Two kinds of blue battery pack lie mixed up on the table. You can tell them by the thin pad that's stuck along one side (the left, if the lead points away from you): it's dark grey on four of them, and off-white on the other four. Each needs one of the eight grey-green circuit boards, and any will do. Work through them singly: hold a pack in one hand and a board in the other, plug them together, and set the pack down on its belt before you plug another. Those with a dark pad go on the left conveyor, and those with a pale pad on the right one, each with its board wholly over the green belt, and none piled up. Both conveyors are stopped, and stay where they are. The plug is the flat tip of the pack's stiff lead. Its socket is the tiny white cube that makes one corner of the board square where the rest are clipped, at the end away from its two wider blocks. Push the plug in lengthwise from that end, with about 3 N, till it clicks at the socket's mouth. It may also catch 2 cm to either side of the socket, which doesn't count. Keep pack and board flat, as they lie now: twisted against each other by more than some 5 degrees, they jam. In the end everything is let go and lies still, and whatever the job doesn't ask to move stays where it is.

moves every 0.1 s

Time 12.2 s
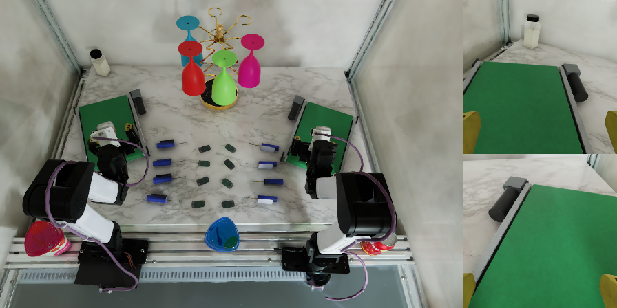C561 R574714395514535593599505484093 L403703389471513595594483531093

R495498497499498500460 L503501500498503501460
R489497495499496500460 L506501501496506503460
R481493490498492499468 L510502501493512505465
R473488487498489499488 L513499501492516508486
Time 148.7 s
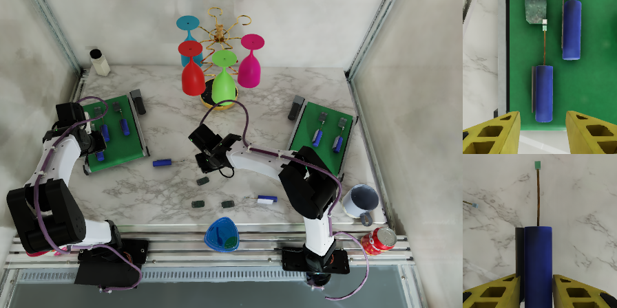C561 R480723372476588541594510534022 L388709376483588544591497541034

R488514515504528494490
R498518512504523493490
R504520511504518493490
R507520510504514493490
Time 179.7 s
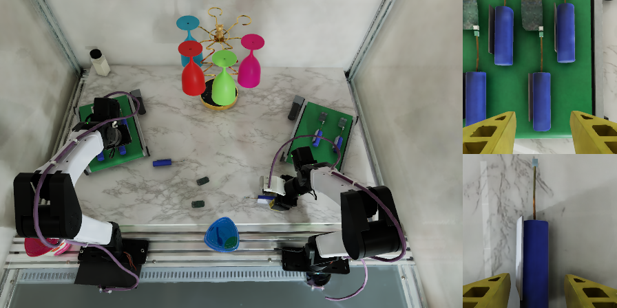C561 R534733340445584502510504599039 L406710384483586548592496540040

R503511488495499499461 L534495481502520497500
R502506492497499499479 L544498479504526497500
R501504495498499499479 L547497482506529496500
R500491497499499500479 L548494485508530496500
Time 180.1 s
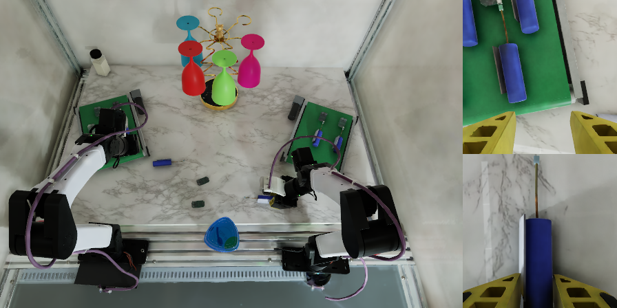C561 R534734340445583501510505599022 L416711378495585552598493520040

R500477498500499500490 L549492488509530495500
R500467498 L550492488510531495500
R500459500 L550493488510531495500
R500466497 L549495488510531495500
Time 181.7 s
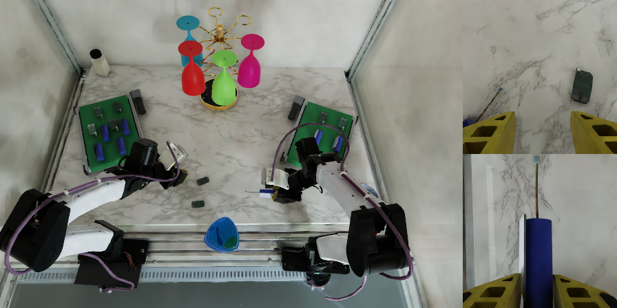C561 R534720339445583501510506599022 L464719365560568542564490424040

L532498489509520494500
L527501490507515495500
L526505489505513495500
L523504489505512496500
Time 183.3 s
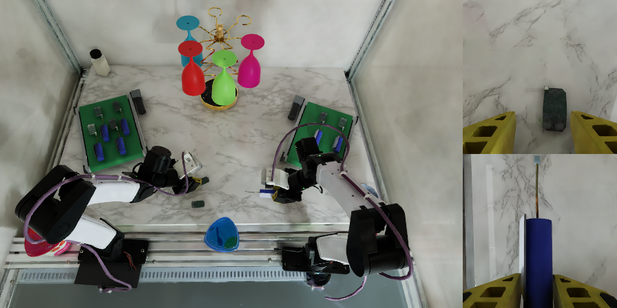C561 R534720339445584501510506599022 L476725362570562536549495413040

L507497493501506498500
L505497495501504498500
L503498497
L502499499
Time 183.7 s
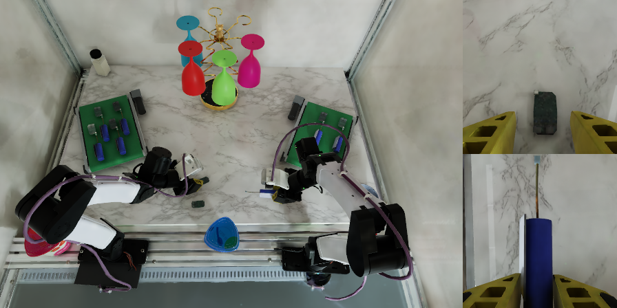C561 R534720339445584501510506599022 L477724360572560534546495411040

hold
hold
hold
hold
L502503502501501499500
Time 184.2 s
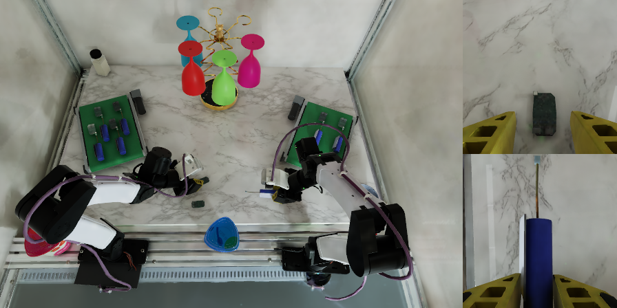C561 R534720339445584501510506599022 L478724360573560534545495411040

L505506504503502498500
L504513504503502498500
L502516503502502499500
L501516502
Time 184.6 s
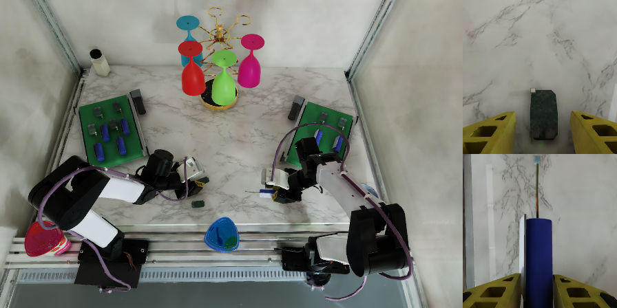C561 R534720339445584501510506599022 L479730360573560532543495410040

L500515502501500500500
L496515499499499501500
L494515496496499503500
L490519492493499505500
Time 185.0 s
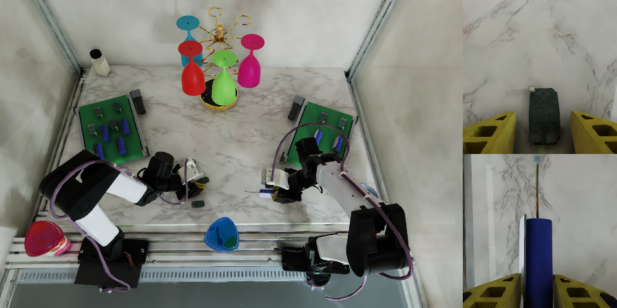C561 R534720339445584501510506599022 L479732361574559532543495410040

L487523489491498507500
L485528487490498509500
L483533484488497510500
R501500506500499500490 L482533484488497510460
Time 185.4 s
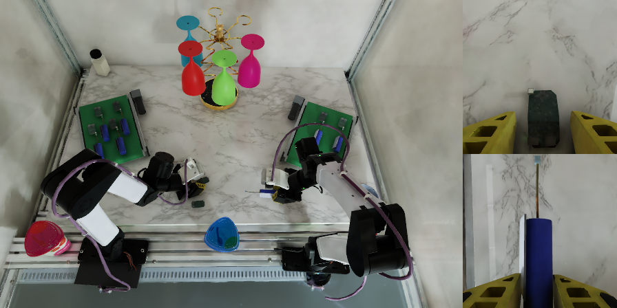C561 R534720339445584501510506599022 L480732361575558532542495409040

R502500512500497501490 L481533484488497511460
R503500522500494501490 L486522489491497508478
R504500531500493501490 L490512495495497506478
R504500534499491502490 L492501497496499505478
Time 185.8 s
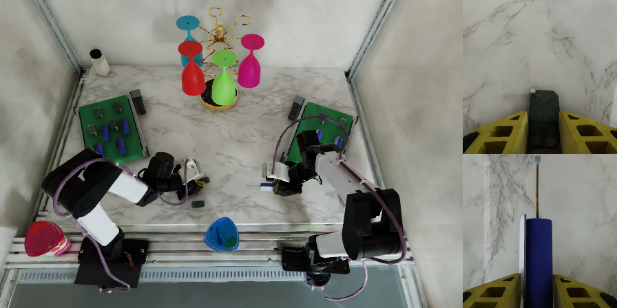C561 R536720347445584500506504600022 L480732361576557531541495409023

R505500533498489502490 L493489499497500503490
R505500531497488502490 L494476499498500503490
R504500527496488503490 L496464502499501502490
R504501523494488503490 L509460505499502501490
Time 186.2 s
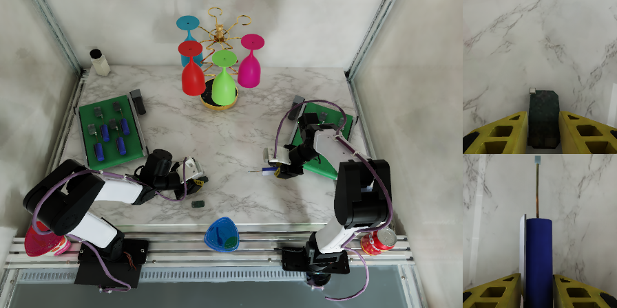C561 R538720361446584497496501600022 L480725360576558530540496408023

R504502520493489503490 L519463505497503502490
R502502511493491503490 L517477503496502503490
R500502508492491503490 L524488500495503503490
R498502506491492503490 L527494502496502503490
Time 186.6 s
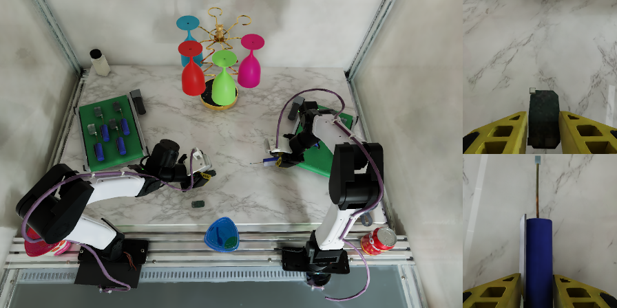C561 R539719369446584493487500599022 L487717360578558525533497406023

R498503508491492503490 L531495506497502502490
R499504500491495503490 L521497508497499502490
R495504491491496503490 L516497510497497502490
R491504487491498502490 L514497511498497502490
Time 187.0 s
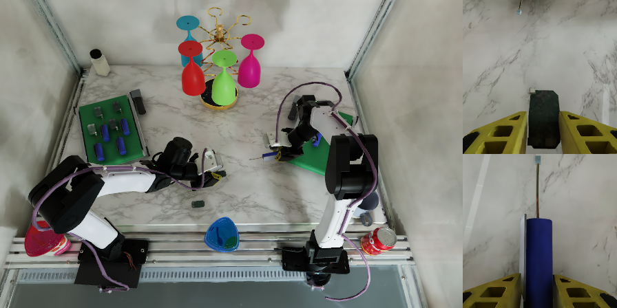C561 R538719373447584490482500598022 L495716360579558521529496404023

R489504487491498502490 L516497511498497502490
R488504489491499502490 L514498510498497502490
R487504489491499502490 L512498510498496501490
R487504489491499502490 L510498510498496501490
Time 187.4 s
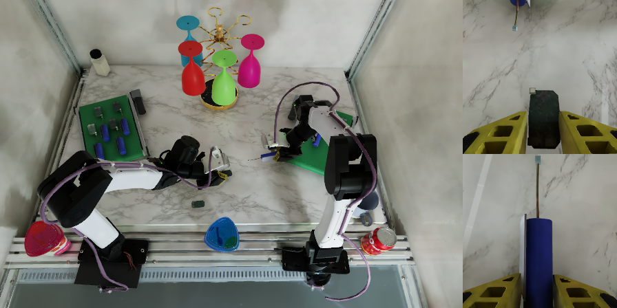C561 R537719373447584489480500598022 L500717361579559519527495404023

R489504490491500502490 L510497510498496501490
R489505490491500502490 L511495511499497501490
R489505490491500502490 L512495511499497501490
R490505490491501502490 L508496510499496501490
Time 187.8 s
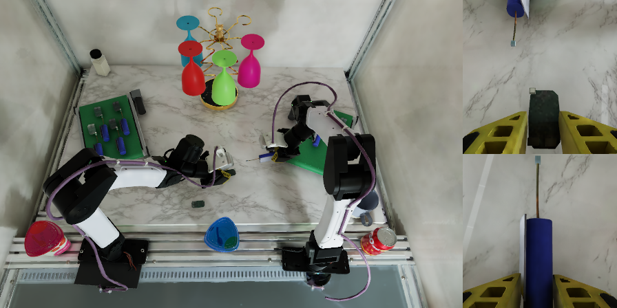C561 R536719372447584489479500598022 L502717361579559519526495404023

R491505491492501502490 L504498509499496501490
R493505492492501502490 L502498508499496501490
R493505492492501502490 L501498508499496501490
R493505492492500503490 L501498509499496501490
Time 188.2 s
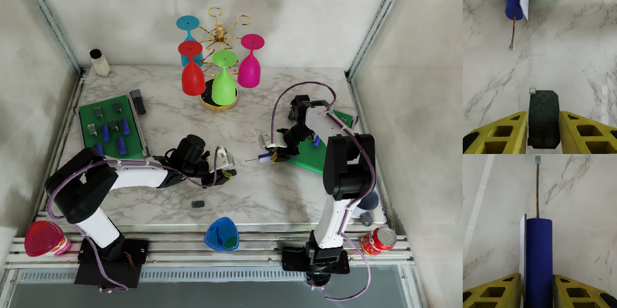C561 R535719372447584488480501598022 L503717362579559519526495404023

R493505492492500503490 L501498509499496501490
R494504492493500502490 L501498508499496501490
R496501492495500502490 L500499505499497501490
R498498495497501501490 L499500502
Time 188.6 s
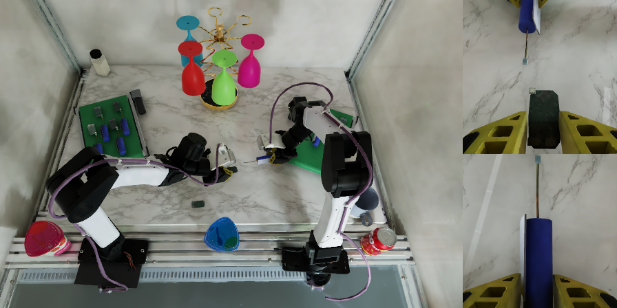C561 R533720371446582484480506598022 L504716364578559521529495404023

R499498497 L499502500
hold
hold
hold
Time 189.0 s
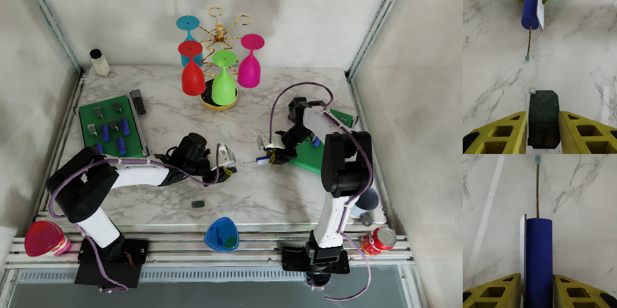C561 R533720370445582483480507598022 L503716364577560521530495405023

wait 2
R497499499501498500490
R493499498501497500490
R490499496500496500490
R490499496500496500490
R493500497500497500490
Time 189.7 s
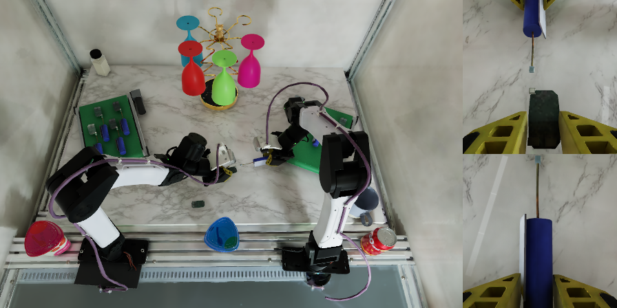C561 R530720369446582481477507597022 L503716364577560521530495405023

R494500497500497500490
R494501497
R494500497501497500490
R493500496501501501490 L501499500
